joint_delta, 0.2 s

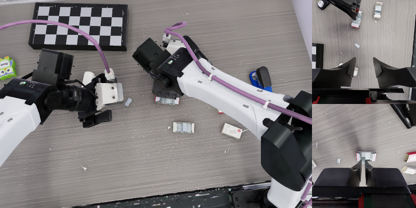R joints 38 119 90 -49 16 52, 342 -55 52, 32 -8 -94, -26 -97 -1, 11. L joints -19 96 64 -39 41 63, 299 108 101, 1 -71 -71, -100 -1 0, 61. Camera 120 11 733, 27 -5 -96, -12 -99 2

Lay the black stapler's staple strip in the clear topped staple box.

R496517488521497494494 L500500500500499500501
